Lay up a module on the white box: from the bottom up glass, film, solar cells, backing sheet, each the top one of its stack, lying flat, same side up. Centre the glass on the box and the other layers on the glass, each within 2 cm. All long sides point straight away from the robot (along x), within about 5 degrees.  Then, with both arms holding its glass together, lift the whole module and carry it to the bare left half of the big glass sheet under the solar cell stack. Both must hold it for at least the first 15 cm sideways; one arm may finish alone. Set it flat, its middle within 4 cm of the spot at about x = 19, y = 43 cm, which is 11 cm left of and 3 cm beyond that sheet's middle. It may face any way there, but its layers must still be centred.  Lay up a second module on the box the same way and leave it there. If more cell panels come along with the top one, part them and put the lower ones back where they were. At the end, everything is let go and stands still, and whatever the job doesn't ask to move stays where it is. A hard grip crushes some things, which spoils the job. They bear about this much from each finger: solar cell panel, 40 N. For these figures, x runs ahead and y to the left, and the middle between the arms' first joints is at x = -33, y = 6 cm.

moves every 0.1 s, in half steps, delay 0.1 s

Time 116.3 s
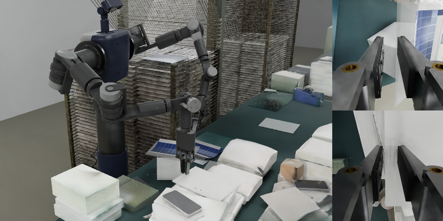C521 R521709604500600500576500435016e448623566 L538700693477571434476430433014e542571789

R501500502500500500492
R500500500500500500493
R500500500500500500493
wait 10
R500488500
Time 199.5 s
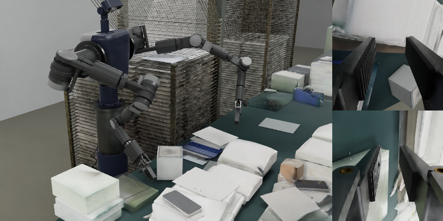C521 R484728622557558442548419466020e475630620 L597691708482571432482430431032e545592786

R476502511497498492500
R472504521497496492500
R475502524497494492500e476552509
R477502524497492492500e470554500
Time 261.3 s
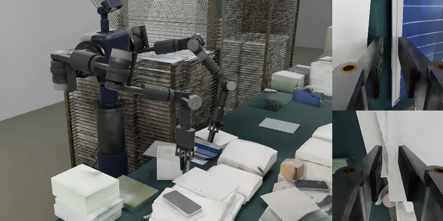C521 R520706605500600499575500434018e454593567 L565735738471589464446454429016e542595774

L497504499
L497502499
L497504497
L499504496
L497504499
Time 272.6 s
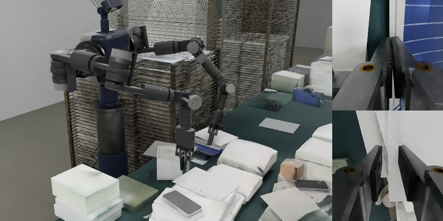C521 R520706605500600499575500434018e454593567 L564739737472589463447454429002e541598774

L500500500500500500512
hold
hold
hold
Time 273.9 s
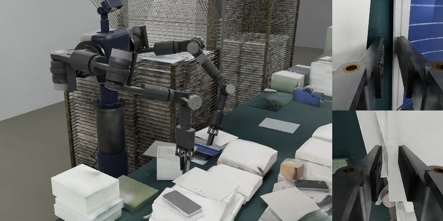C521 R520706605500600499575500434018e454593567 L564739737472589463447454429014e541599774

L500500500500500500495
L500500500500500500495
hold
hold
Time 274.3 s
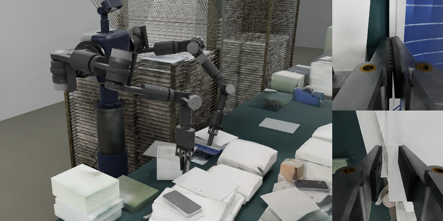C521 R520706605500600499575500434018e454593567 L564739737472589463447454429001e541599774

hold
L500500500500500500505
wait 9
L499486498
L499472496
L501456497
L501444497
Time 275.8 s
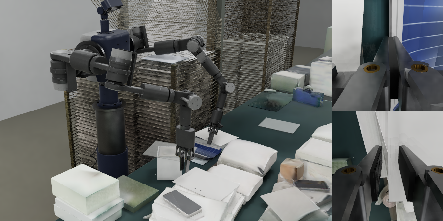C521 R520706605500600499575500434018e454593567 L564736736472589463447454429000e541596773

L504464499
L504488499
hold
hold
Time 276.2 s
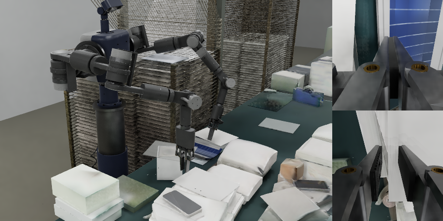C521 R520706605500600499575500434018e454593567 L564730736472589463447454429000e541590773

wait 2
L501502502500500500514
L503504503500500500509
L504506505500500500507
L502506506
L501506504
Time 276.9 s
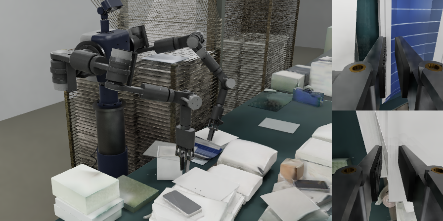C521 R520706605500600499575500434018e454593567 L564730736472589463447454429009e541591773

L501504504
L501504504
L501504504500502500509
L501504504500502500509
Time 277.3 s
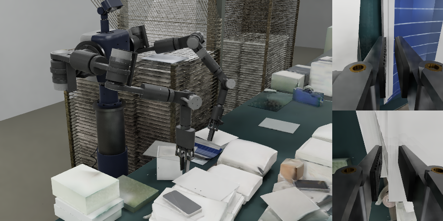C521 R520706605500600499575500434018e454593567 L565731736472589463447454429010e541591773

L501504504500500500507
L503504501
L503504503
L501506504
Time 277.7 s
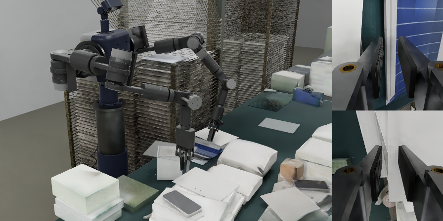C521 R520706605500600499575500434018e454593567 L565732737472589463446454429016e541592774

L501506504
L501504504502502499500
L501504504
hold
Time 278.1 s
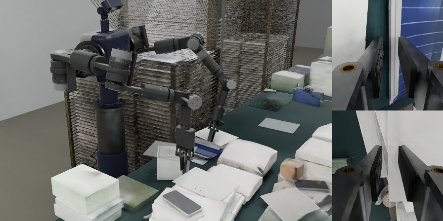C521 R520706605500600499575500434018e454593567 L566733738472589464446454429016e541593774

hold
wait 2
L499504498
L499506496
L497506497
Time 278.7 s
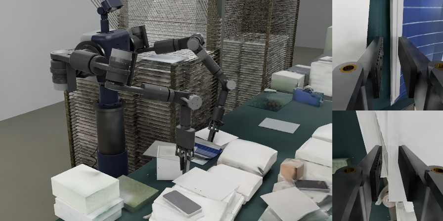C521 R520706605500600499575500434018e454593567 L566733738472589464446454429016e541594774

L497506497
L497506497
L499506496
L499504498
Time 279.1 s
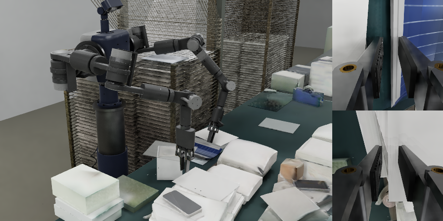C521 R520706605500600499575500434018e454593567 L565735738472589464446455429016e541595773

L499504498
L499504498
L499504498
L499504498
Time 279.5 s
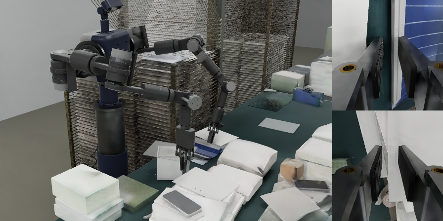C521 R520706605500600499575500434018e454593567 L565736738472589465446455429016e541596773

L499504496
L497504497
L497504499
L499504498
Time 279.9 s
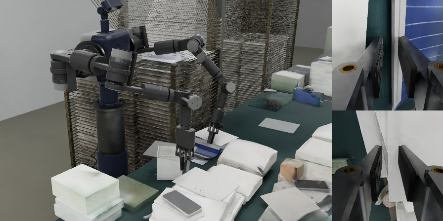C521 R520706605500600499575500434018e454593567 L565736737472589465446455429016e541596773

L499504498
L499504498
L499504498
L499504498
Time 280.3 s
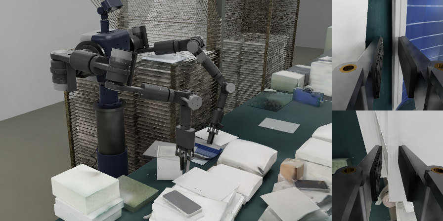C521 R520706605500600499575500434018e454593567 L565737737472589465446455429016e541597773

hold
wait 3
L497500499
hold
L499498498497500499495
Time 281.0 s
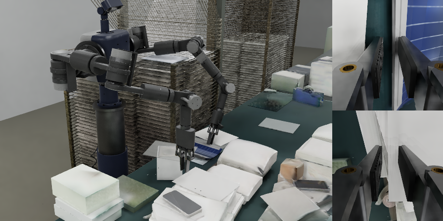C521 R520706605500600499575500434018e454593567 L565738737472589465446455429016e541597773

L500500500497500499495
L497500499500500500492
L500500500500500500494
L500500500500500500495
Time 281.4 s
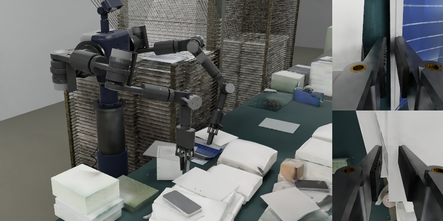C521 R520706605500600499575500434018e454593567 L564738736472589464446454430006e541597773

hold
hold
hold
L500500500500500500505
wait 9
L503498501
L503498503
L503498503
L503498503
L503498503
L503498503
L503498503
L504498505
L506498504
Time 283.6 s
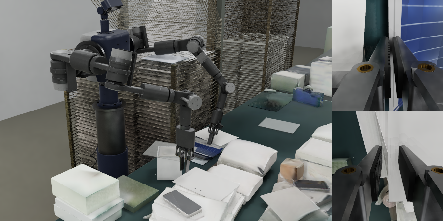C521 R520706605500600499575500434018e454593567 L564737737472589464446454430003e541597773

L503498503
hold
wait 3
L500494500
L500488500
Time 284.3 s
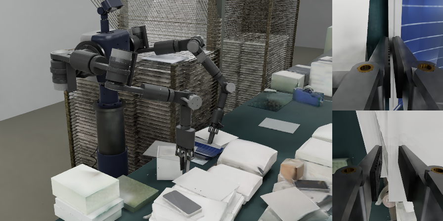C521 R520706605500600499575500434018e454593567 L565737737472589463446454430003e541597774

L502474499
L502464499
L502458499
L502456499
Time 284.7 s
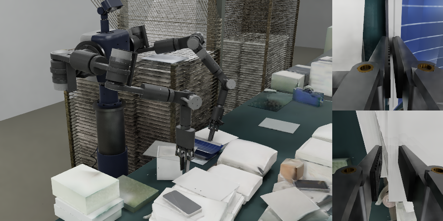C521 R520706605500600499575500434018e454593567 L565732737472589463446454430003e541592774

L502474499
L502490499
L499498498
hold
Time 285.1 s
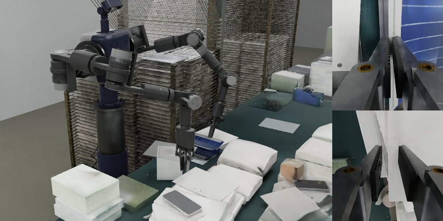C521 R520706605500600499575500434018e454593567 L565727737472589463446454430003e541587774

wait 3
L478470480500496500500
L457438458500492500500
L448422445500492500500
L446422445500492500500
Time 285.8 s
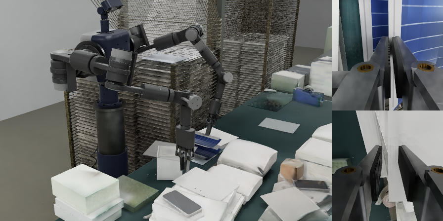C521 R520706605500600499575500434018e454593567 L559719733473589463449454427003e537578771

L442430442500490500500
L442436436499490498500
L459458453
L477478472
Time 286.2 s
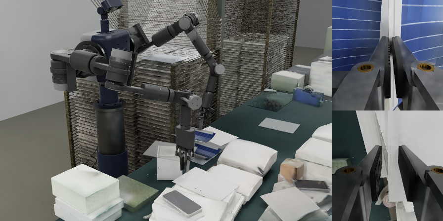C521 R520706605500600499575500434018e454593567 L548706720476589460454454424003e529562765

L483488478500498500500e496484506
L483490478e497484510
L481488477500498500500
L482488479
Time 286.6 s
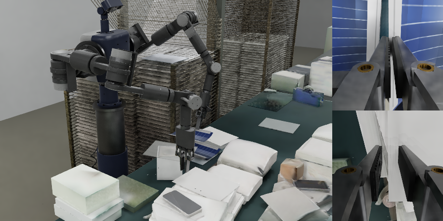C521 R520706605500600499575500434018e454593567 L544704716477589460455454423003e526558764

L482488479500498500500e492486503
L488492485e502490512
L487492483
L484494480500498500500
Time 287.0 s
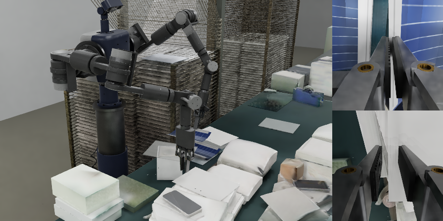C521 R520706605500600499575500434018e454593567 L541702712478589460456454423003e524556764

L483494477
L483494477500498500500e496492501
L483494477e500492506
L480492475498498501500
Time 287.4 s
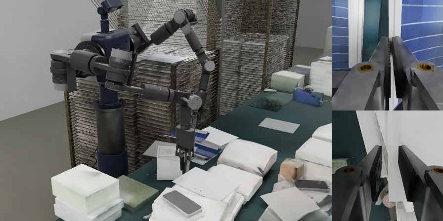C521 R520706605500600499575500434018e454593567 L539701708478589460457455422003e523555762

L481494477
L488496485
L487498483500498500500
L484498480e499496503
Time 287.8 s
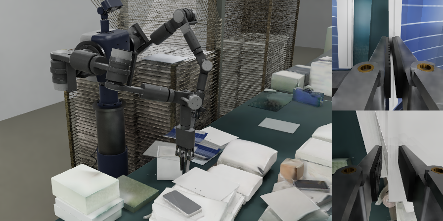C521 R520706605500600499575500434018e454593567 L535700704479589459459454421003e521554762

L479496478500498500500e500496504
L478496476500496500500
L481498477
L479498478
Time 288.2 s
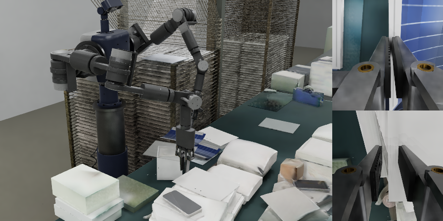C521 R520706605500600499575500434018e454593567 L532699699480589459461454420003e520553761

L481498477500498500500e500500500
L487498483e507500508
L483496483498498501500
L482500481
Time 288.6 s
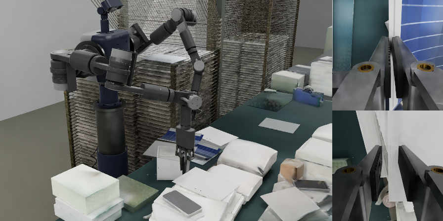C521 R520706605500600499575500434018e454593567 L528699695481589459462454420003e519552760

L480500480501496502500
L480500480
L480498480500498500500e497500497
L479500478e498500501
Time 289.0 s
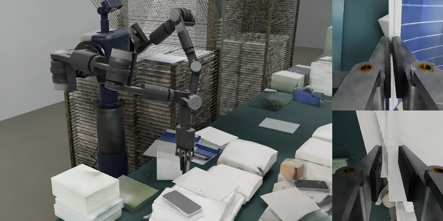C521 R520706605500600499575500434018e454593567 L524699691481589458464454419003e517552758

L476498477500498500500
L486500484
L486500486500498500500
L483500483500496500500e497500499
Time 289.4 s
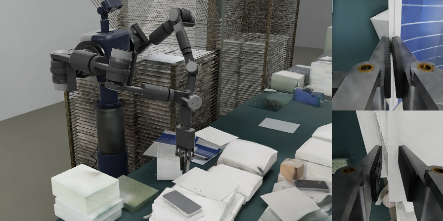C521 R520706605500600499575500434018e454593567 L521699687482589458466454418003e515552757

L481500484e497500497
L481500484498498501500
L486502486
L487502488
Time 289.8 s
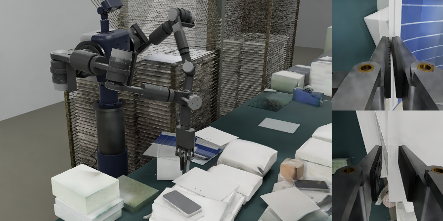C521 R520706605500600499575500434018e454593567 L518698683483589457468454417003e514552756

L488502490500498500500
L490500489
L490500491
L490500491500498500500
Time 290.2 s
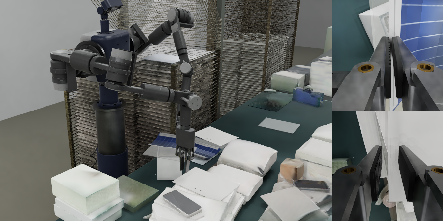C521 R520706605500600499575500434018e454593567 L515699681484589457469454417003e513552754

L493500492
L493500494
L497504497
L497506499
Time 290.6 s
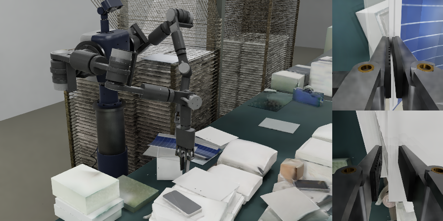C521 R520706605500600499575500434018e454593567 L514699680484589457470454417003e512553753

L499506498
L499506498
L497506499e510506505
L497506499e510506505
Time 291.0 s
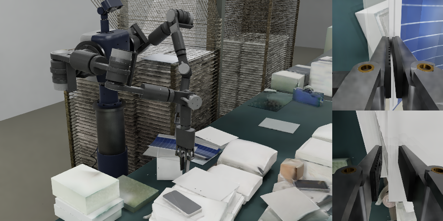C521 R520706605500600499575500434018e454593567 L514700680484589456470454417003e512553753

L497506497
L499506498
L498504501
L498504501
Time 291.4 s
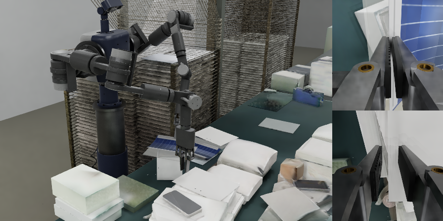C521 R520706605500600499575500434018e454593567 L513701679484589457470454417003e513555753

L499504498
L499506498
L500506500
L498506501500498500500
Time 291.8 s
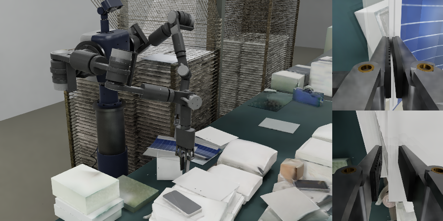C521 R520706605500600499575500434018e454593567 L513702679484589456470454417003e513555753

L497504499
hold
hold
hold
